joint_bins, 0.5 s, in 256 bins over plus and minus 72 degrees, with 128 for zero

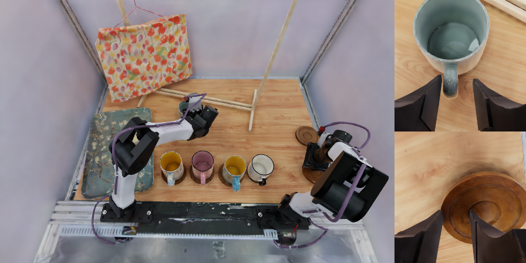R joints -38 82 40 -29 -5 -17, 201 -456 30, 30 -12 -95, -34 -94 1, 36. L joints -45 117 75 -9 -50 -42, 415 56 80, 83 25 -50, 29 -96 0, 42. Camera -117 12 856, 51 2 -86, 2 -100 -2

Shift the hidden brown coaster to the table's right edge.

128 128 127 129 128 128 142 130 131 126 135 129 131 119
